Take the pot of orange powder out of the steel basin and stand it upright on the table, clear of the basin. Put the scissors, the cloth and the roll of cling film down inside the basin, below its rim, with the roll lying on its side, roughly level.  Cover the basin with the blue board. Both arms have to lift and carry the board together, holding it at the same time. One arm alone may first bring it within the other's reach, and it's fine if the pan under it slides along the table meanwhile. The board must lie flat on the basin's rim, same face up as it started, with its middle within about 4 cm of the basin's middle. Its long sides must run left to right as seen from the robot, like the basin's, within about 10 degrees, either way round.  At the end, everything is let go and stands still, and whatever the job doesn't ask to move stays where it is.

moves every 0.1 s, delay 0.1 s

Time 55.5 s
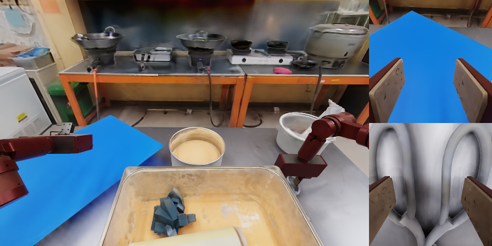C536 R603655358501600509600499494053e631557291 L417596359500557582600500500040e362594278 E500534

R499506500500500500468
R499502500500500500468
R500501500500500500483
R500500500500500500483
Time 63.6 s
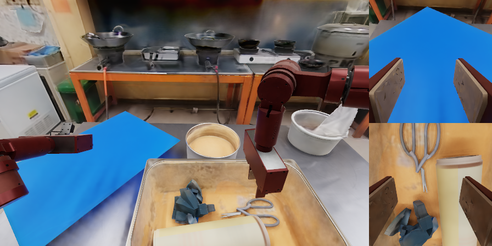C535 R548607323511599500502500400050e599519289 L415593360500557582600500500041e360591279 E500534

B491517502
B491517502
B490517502
B490517502
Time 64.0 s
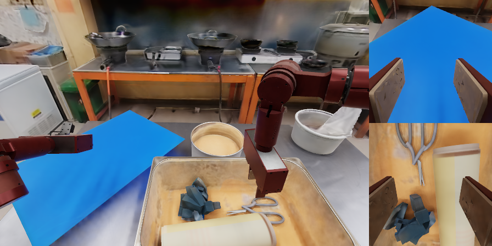C535 R552603327511599500504500400050e604515293 L419589362499557582600500502041e364587280 E500534

B490517502
B490517503
B490518503
B490518502
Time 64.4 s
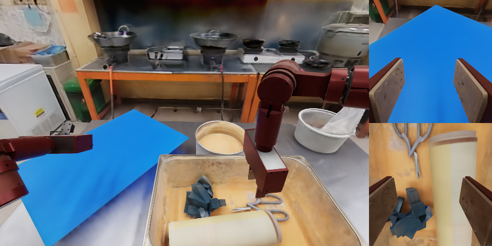C535 R548607324511599500503500400050e600519289 L415593360500557582600500501041e360591279 E500534

B490518502
B490518502
B490517502
B490517502
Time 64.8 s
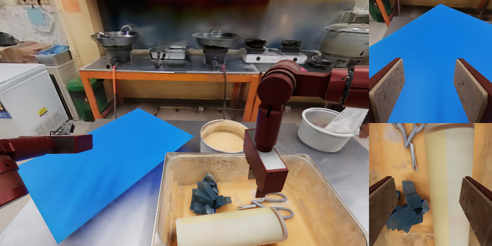C535 R544607321511599500502500400050e595519286 L412593358500557582600500500041e356591277 E500534

B490517503
B490517503
B490517502
B491517502
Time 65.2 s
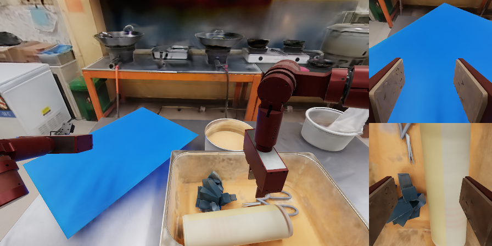C535 R549606325511599500504500400050e601518291 L416592360499557582600500501041e362590278 E500534

B491517502
B491517502
B490517503
B490518503
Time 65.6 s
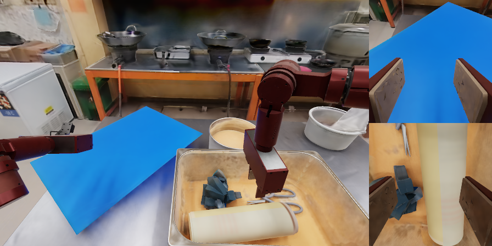C535 R551606326511599500502500400050e602517291 L419592363501557582600500499041e362589283 E500534

B490518502
B490518502
B490517502
B490517503
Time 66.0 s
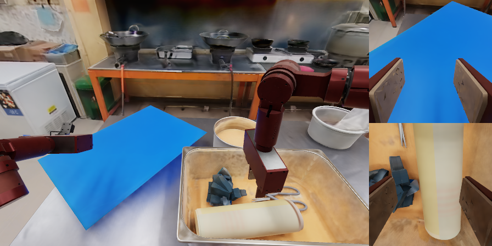C535 R550606323511599500503500400050e602517289 L417592359499557582600500501041e362589277 E500534

B490517503
B490517502
B490517502
B491517502
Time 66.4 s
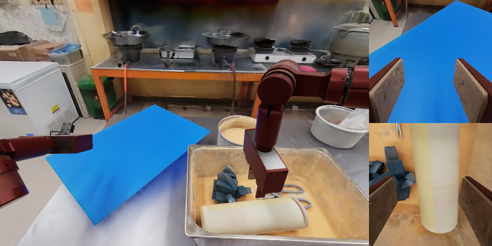C534 R545608326511599500503500400050e598519292 L413594361499557582600500501041e358591279 E500534

B491517502
B491518502
B490518503
B490518503
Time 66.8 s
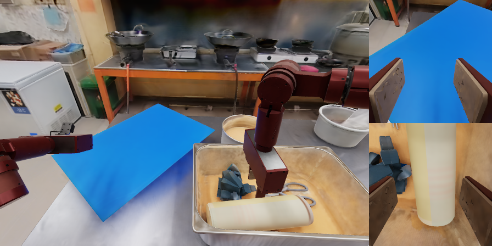C535 R549602327511599500501500400050e600513292 L417588365501557582600500499041e360585284 E500534

B490517503
B490517502
B490517502
B490517502
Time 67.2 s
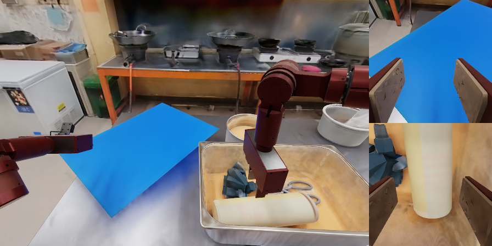C535 R548610326511599500503500400050e600521292 L415596362499557582600500501041e360593280 E500534

B490518502
B490518502
B490518502
B490517502
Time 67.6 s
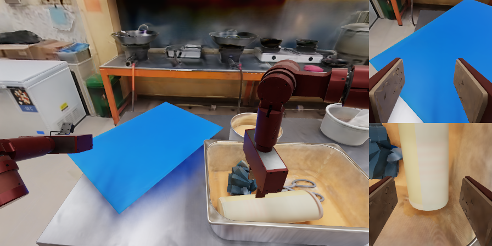C535 R547609325511599500503500400050e599521291 L414595361500557582600500501041e359593280 E500534

B491517503
B491517503
B491517502
B490517502
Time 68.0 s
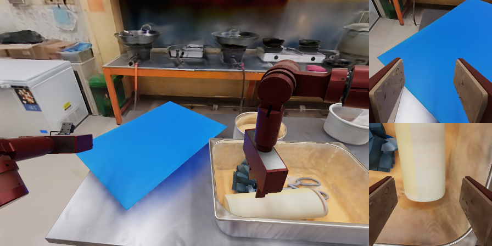C535 R551608323511599500503500400050e603520289 L418594358499557582600500501041e363592277 E500534

B490517502
B490517502
B490518502
B490518503
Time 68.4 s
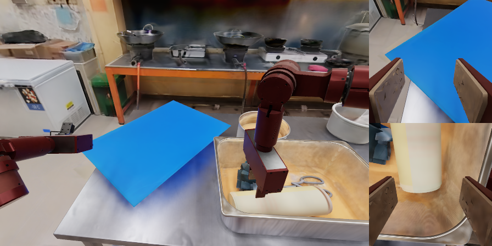C535 R552608326511599500502500400050e603519291 L420594364500557582600500499041e364591283 E500534

B490518503
B490517503
B490517502
B491517502
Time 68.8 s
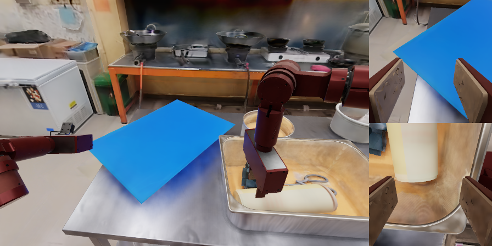C535 R547606325511599500503500400050e599518291 L414592360499557582600500501041e359590279 E500534

B491517502
B491517502
B490517502
B490518502
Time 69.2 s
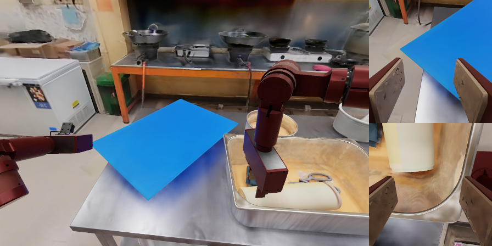C535 R547606326511599500502500400050e599517291 L415592362500557582600500500041e359589281 E500534

B490518503
B490518503
B493513502
B495509501
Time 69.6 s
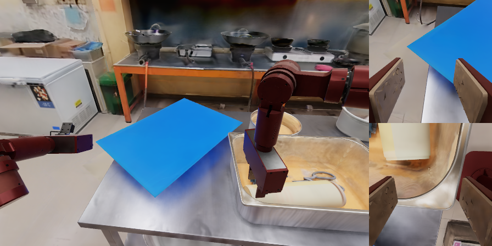C535 R550607324511599500503500400050e603519290 L418593360499557582600500501041e363591278 E500534

B497504500
hold
hold
hold
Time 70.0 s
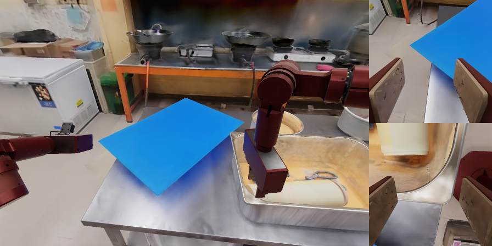C535 R552605324511599500502500400050e605517289 L419591361500557582600500500041e364589280 E500534

hold
R498495501503496504500 L512494504500500494500
R497490502506493509500 L523487508501499488500
R496484504509491514500 L536481512501499481500
R495481504511488517500 L544477515501500477500
R495478505512487518500 L545476515502500476500
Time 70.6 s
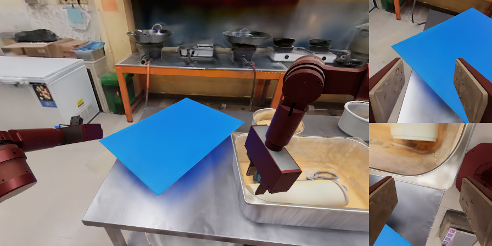C535 R549600325490599512516513402050e619515285 L433585366514555582596474501041e372591284 E500534

R495477505512487519500 L544478515502499474500e532514507
R496477505512488519500 L533487512502499474500e526524498
R496478505512488519500 L523496508502498475500
R495478505512487519500 L508507505502496475500
